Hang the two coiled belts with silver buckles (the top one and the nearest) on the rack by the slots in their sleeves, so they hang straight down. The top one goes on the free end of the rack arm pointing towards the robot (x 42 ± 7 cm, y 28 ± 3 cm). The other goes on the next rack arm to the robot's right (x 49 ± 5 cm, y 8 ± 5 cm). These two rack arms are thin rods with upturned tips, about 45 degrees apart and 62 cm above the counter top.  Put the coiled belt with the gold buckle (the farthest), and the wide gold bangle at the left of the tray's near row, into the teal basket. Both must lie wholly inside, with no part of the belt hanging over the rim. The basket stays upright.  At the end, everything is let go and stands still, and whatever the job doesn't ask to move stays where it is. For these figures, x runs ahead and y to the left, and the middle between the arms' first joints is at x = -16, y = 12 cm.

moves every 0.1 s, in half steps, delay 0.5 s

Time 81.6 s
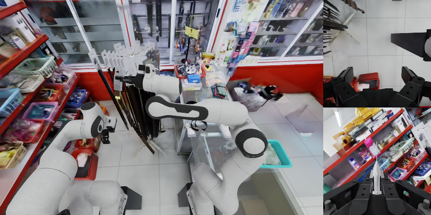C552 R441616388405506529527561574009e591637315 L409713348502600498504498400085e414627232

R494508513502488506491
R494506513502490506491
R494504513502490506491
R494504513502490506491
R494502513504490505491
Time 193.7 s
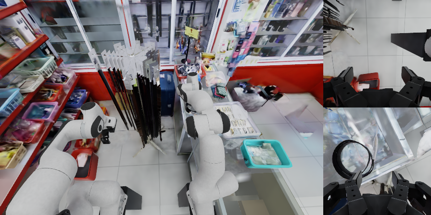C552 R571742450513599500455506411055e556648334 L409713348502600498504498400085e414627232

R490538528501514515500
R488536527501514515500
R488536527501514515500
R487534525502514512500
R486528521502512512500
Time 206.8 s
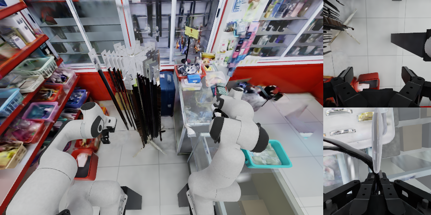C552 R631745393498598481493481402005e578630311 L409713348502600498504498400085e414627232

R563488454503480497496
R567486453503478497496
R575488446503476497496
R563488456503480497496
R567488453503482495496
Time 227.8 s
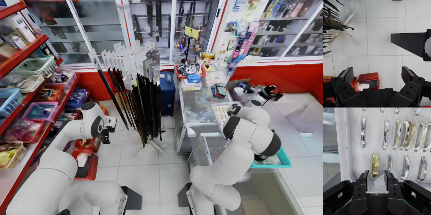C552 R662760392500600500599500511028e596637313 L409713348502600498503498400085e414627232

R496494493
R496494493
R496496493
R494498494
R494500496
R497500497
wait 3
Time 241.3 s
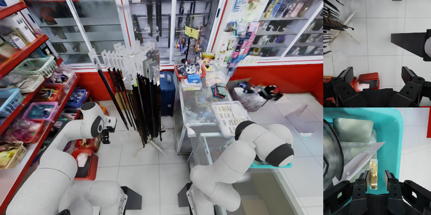C552 R723759332557582498582443497030e607640307 L409713348502600498503498400085e414627232

hold
R490484501
R477466501
R467448502
R458434501
R457404497
R462380494
R470402491
R474436492
R475474494
R480500496
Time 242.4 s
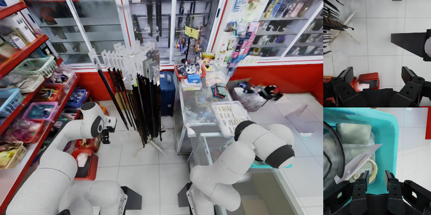C552 R720752333558581499581442497030e603636304 L409713348502600498503498400085e414627232

R485510499
R489506499
R494502500
hold
hold
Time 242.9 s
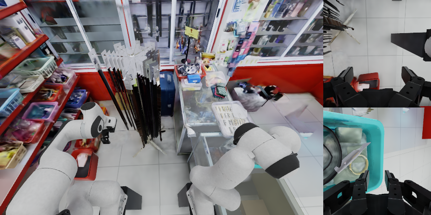C552 R718739332558581499581442497030e596629296 L409713348502600498503498400085e414627232

R500496500
R502494499
R501494497
R501494497
R501496497
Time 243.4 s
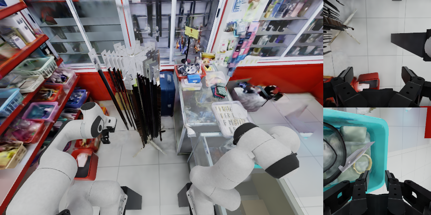C552 R716740332557582498582443497030e596629296 L409713348502600498503498400085e414627232

hold
hold
hold
hold
hold
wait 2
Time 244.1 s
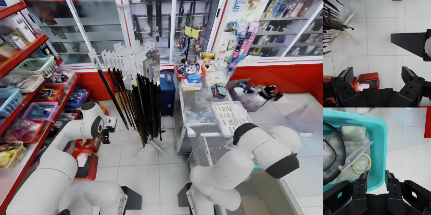C552 R717739332557582498582443497030e596629295 L409713348502600498503498400085e414627232

hold
hold
hold
hold
hold
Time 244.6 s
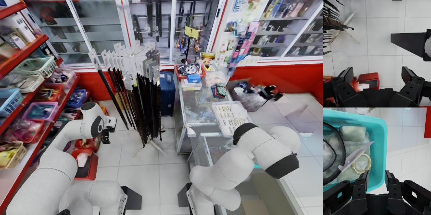C552 R717739332557582498582443497030e596629295 L409713348502600498503498400085e414627232

hold
hold
hold
hold
hold
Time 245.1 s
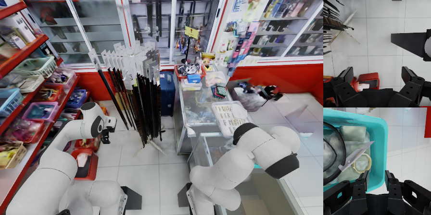C552 R716739332557582498582443497030e596629295 L409713348502600498503498400085e414627232

done
